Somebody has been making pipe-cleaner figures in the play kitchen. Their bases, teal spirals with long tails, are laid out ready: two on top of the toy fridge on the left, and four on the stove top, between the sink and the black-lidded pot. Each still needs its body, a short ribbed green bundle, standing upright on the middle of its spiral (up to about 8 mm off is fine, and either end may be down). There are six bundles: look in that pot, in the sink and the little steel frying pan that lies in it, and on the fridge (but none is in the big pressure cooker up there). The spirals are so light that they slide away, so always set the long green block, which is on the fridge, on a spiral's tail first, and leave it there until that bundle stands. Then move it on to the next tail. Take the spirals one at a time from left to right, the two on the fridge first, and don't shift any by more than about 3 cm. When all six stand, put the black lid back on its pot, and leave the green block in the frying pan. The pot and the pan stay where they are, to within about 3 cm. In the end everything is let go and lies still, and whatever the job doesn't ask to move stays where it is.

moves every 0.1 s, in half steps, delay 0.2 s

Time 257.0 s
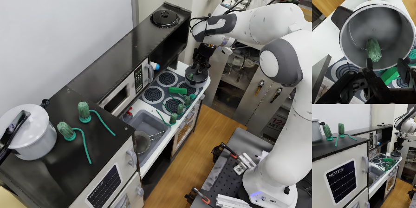C554 R550721460474596491529499404044e592602363

R491504505
R494500501
R496498499
R500496498
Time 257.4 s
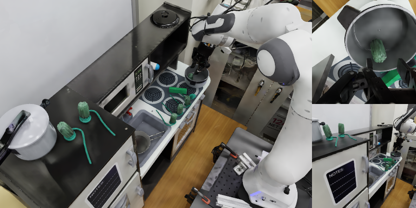C554 R549722461473596491530500405044e592603365

R500496498
R503498496
R501498496
R501498496
R501498496
R501498496
R501498496
R501498496
R501498496
R501498496
R501498496
R501498496
R503498496
R503500496
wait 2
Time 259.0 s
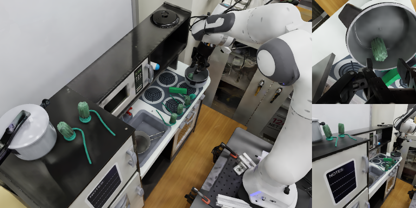C554 R549721461472596492530500404044e592603365

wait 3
R500512502
R498526502
R495538503
R493548505
